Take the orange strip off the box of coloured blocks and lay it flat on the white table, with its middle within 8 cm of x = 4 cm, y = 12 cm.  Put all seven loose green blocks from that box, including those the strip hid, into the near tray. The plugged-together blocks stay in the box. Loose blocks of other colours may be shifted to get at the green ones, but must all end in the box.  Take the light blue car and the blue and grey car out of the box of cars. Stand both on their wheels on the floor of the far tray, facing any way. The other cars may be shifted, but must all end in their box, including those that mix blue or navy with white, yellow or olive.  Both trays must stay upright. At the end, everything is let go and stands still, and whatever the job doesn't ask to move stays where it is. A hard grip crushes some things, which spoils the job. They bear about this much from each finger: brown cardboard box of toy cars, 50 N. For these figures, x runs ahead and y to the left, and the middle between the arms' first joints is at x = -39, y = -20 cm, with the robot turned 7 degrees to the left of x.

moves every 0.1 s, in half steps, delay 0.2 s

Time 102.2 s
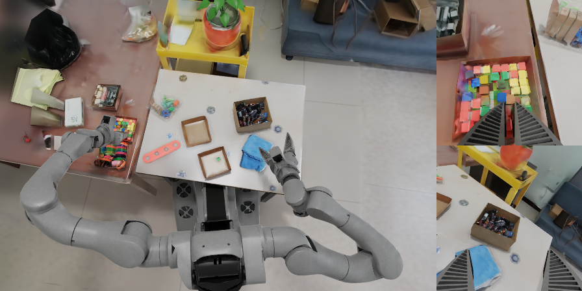C572 R555773343492560580584461537119e620741233 L378824372509591541597501477012e374687275

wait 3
L500490500
L500480500
L500474500
L500474500
L500474500
L500474502
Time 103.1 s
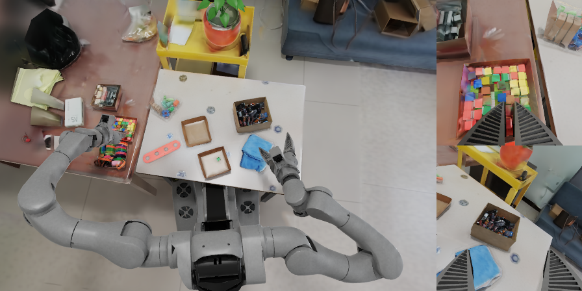C572 R555773343492560580584461537119e620741233 L378820371509591540597500478012e374685274

L500474502
L500474500
L500484500
L500494502
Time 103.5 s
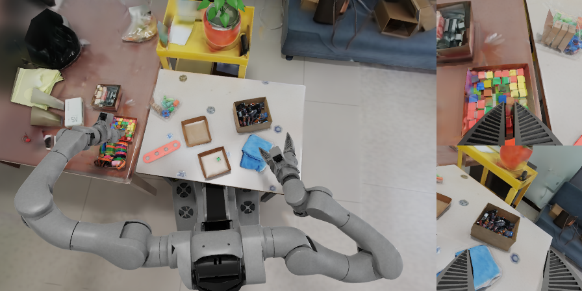C572 R555773343492560580584461537119e620741233 L378815371509591540597500478012e374684272

L498500500
hold
hold
hold
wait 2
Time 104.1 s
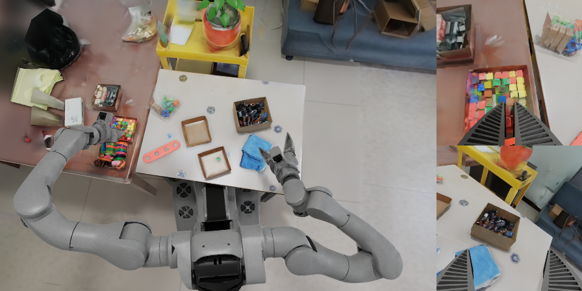C572 R555773343492560580584461537119e620741233 L378814372509591541597500477012e374683272

L521496508500504502500e504496506
L588488529502518504500e518486529
L686490538503538508500e537474561
L777500519501556508500e559472589
L850520467498568506500e578482606
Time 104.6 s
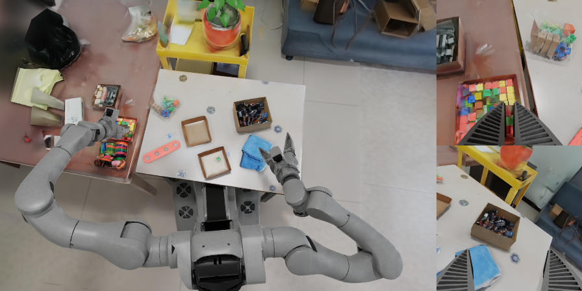C572 R555773343492560580584461537119e620741233 L395811378510590542594505465012e378681278

L722528453496542502500e553494568
L728540401492544499500e559504567
L800530351494558498500e582512585
L713530370490542495500e560512559
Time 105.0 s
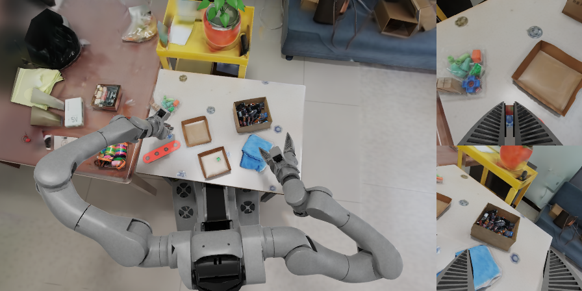C572 R555773343492560580584461537119e620741233 L449813372522591536575508434012e390678293

L664532350488536495500e554520548
L675514337492538493500e560522549
L638512352490532493500e549520538
L554510430494514498500e523512518
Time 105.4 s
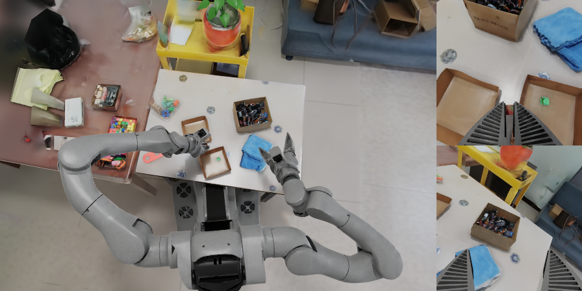C572 R555773343492560580584461537119e620741233 L493816342535591523550503414012e401680303

L512504479
L505500492
L504500496
L504500496
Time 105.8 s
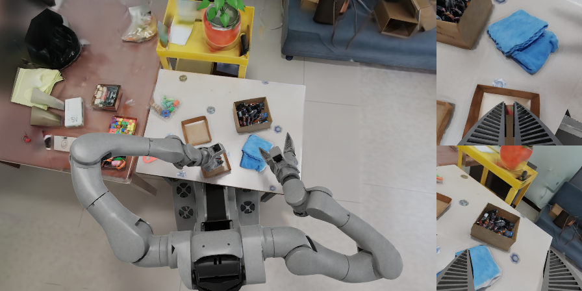C572 R555773343492560580584461537119e620741233 L499817334537591519545501411012e406682307

L502498496
hold
hold
hold
hold
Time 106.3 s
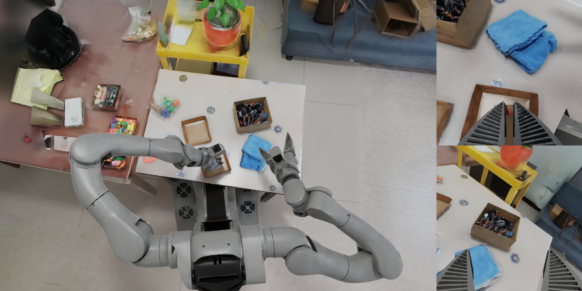C572 R555773343492560580584461537119e620741233 L499817333537591518545500411012e406683308

L500524502e505516508
L500568506e512548521
L496582506e514558525
L496550498e509534513
L498516498
L500504504
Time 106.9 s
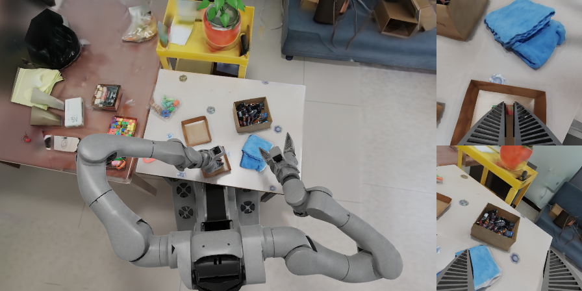C572 R555773343492560580584461537119e620741233 L499828333537591518545499411012e407689310

L498502504
L498502504
L498502504
L498502504
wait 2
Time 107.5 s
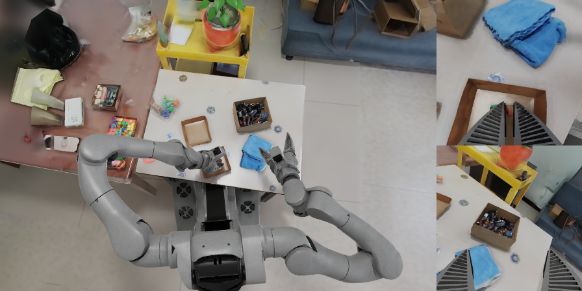C572 R555773343492560580584461537119e620741233 L499828334537591518545500411012e408690310

hold
hold
L500500500500500500510
L500500500500500500510
L500500500500500500506
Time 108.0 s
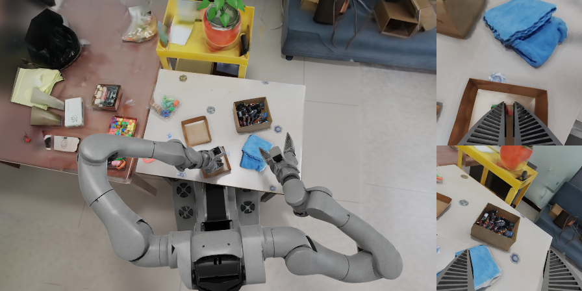C572 R555773343492560580584461537119e620741233 L499829334537591519545500411015e408690310

hold
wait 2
L500488500
L500476500
L500468498
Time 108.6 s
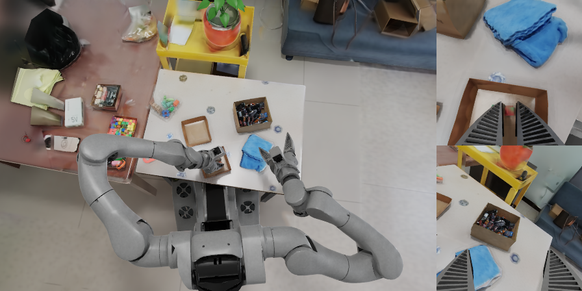C572 R555773343492560580584461537119e620741233 L499828334537591519545500411020e407689310

L500466496
L500478496
L500478498
L500472496
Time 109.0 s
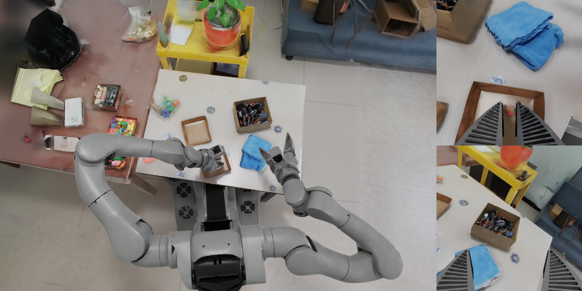C572 R555773343492560580584461537119e620741233 L499823334537591519545500411020e407686309

L500478496
L500490496
L500496494
L500496494
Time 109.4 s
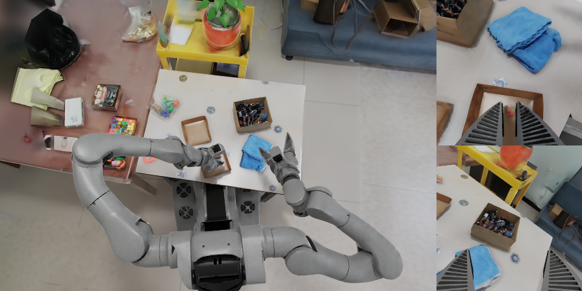C572 R555773343492560580584461537119e620741233 L499820334537591519545501411020e406683308

L500496494
L502498496
hold
hold
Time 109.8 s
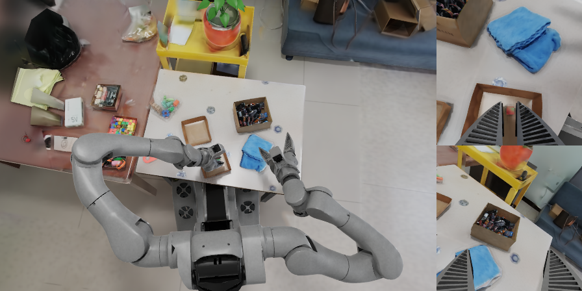C572 R555773343492560580584461537119e620741233 L499820334537591519545500411020e405683307

hold
L474500522500494502500e492494493
L397502582503476508500e468482475
L296496653507454515500e436472449
L211478682507436515500e412468421
L308474620508458507500e440480443
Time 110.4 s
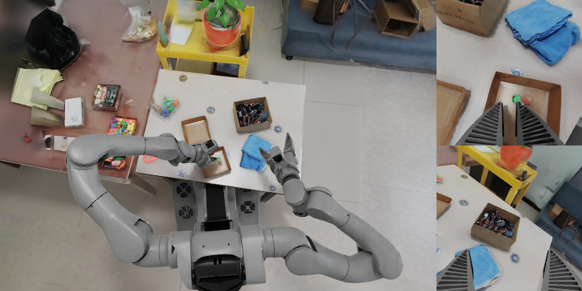C572 R555773343492560580584461537119e620741233 L479821347528593524559503419020e400681303

L284466594508454505500e437486431
L200474571502434500500e417494401
L289472554506452500500e443498427
L318476522504456496500e451508428
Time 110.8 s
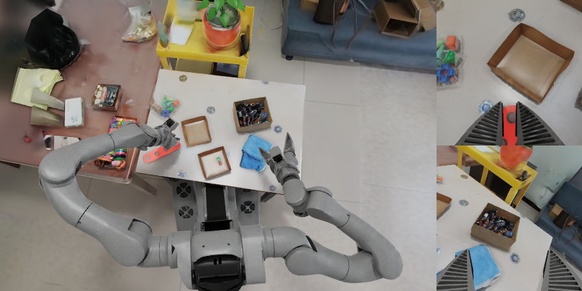C572 R555773343492560580584461537119e620741233 L426818366513594532585506448020e386678289

L289498484499448490500e445522413
L304506469499450488500e450528416
L391500482503470490500e470520446
L454496498502488498500e488510477
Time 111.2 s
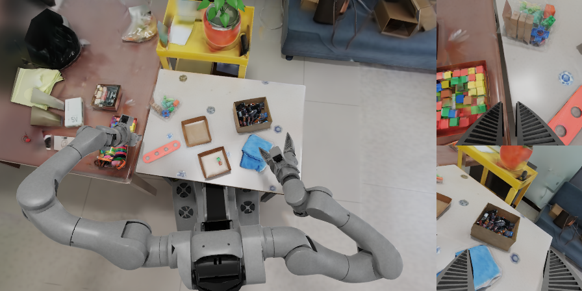C572 R555773343492560580584461537119e620741233 L390818364507594535598501478020e376680274

L486496505
L490502499
L490506497
L490504497
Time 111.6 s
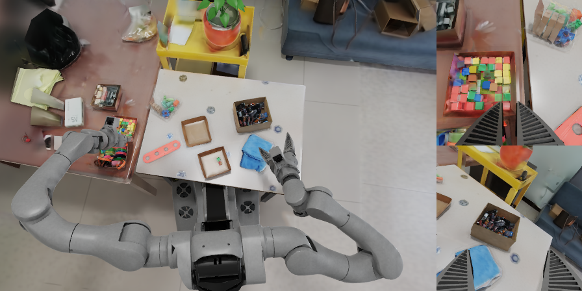C572 R555773343492560580584461537119e620741233 L386817364507593536599499483020e373682269

L490504499
L492502499
L494502500
hold
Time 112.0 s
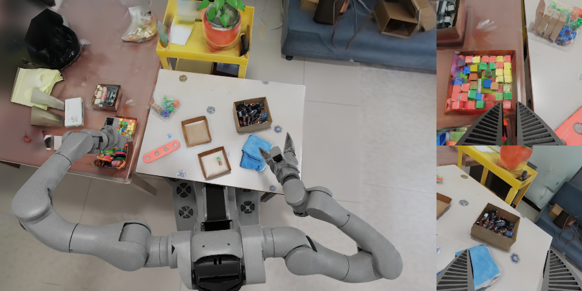C572 R555773343492560580584461537119e620741233 L385817363506593536599500484020e373682269

hold
hold
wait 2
L503506510502500498479
L504512520504500498479
